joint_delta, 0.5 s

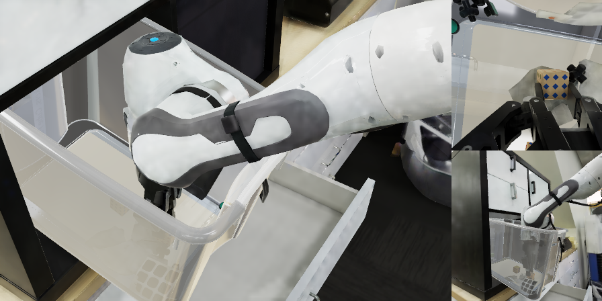R joints -3 36 5 -87 1 124 -11, 709 23 68, 0 7 -100, -18 98 7, 30. Camera 306 468 784, 39 -62 -68, -85 -53 0

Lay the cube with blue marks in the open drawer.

R486358505423507461493471
